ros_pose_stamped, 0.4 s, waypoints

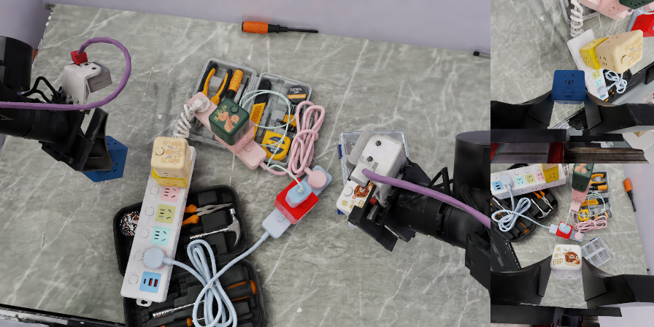R 301 -153 247, 33 62 -71, 93 -35 12, 58. L 334 286 161, 22 -44 -87, -42 -85 32, 60. Camera 157 -3 787, 30 5 -95, 15 -99 0
right_pose: {position: {x: 0.3013, y: -0.1535, z: 0.2469}, orientation: {x: -0.748, y: -0.543, z: -0.342, w: 0.167}}
right_gripper: {position: 0.0577}
left_pose: {position: {x: 0.3341, y: 0.2855, z: 0.1615}, orientation: {x: 0.948, y: -0.188, z: 0.158, w: 0.200}}
left_gripper: {position: 0.0597}

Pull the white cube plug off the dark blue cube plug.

right_pose: {position: {x: 0.2989, y: -0.2183, z: 0.2119}, orientation: {x: -0.791, y: -0.545, z: -0.261, w: 0.099}}
right_gripper: {position: 0.0441}
left_pose: {position: {x: 0.3438, y: 0.3107, z: 0.1421}, orientation: {x: 0.983, y: -0.115, z: 0.062, w: 0.125}}
left_gripper: {position: 0.0443}
